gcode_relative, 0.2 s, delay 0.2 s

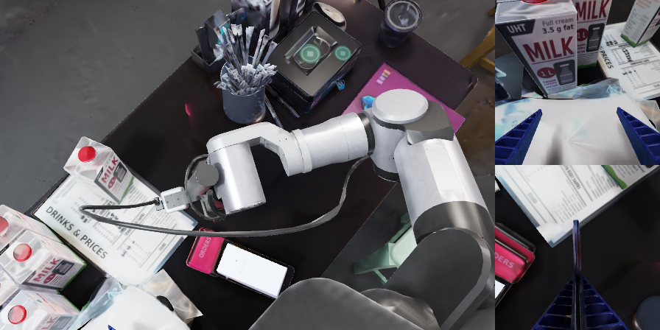R 399 -153 87, 29 16 -95, 87 -46 19, 9. L 343 214 112, 79 -14 -59, -15 -99 3, 103. Camera 156 -31 1038, 22 -23 -95, -73 -69 0

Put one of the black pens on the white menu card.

T1 G91 G1 X13.5 Y48.9 Z-16.1 A2.7 B0.9 C0.9 S0.0
